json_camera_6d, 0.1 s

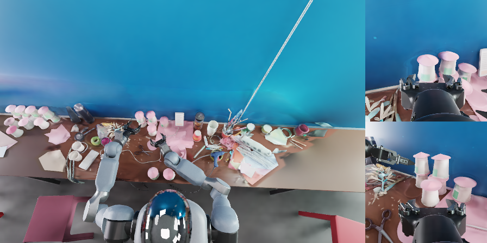R -216 113 1324, -49 -47 74, 85 -46 27, 84. L -356 14 1295, 28 -55 79, 95 27 -15, 77. Camera 1277, 1 -48 -88
{"right": {"position": [-0.216, 0.113, 1.324], "rotation": [-0.214, -0.757, -0.617, 0.848, -0.458, 0.268], "gripper": 0.084}, "left": {"position": [-0.356, 0.014, 1.295], "rotation": [0.135, -0.793, -0.594, 0.951, 0.273, -0.148], "gripper": 0.077}}

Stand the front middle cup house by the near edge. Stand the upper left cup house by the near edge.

{"right": {"position": [-0.217, 0.110, 1.328], "rotation": [-0.215, -0.757, -0.617, 0.848, -0.457, 0.267], "gripper": 0.079}, "left": {"position": [-0.361, 0.010, 1.298], "rotation": [0.136, -0.795, -0.592, 0.951, 0.271, -0.146], "gripper": 0.077}}
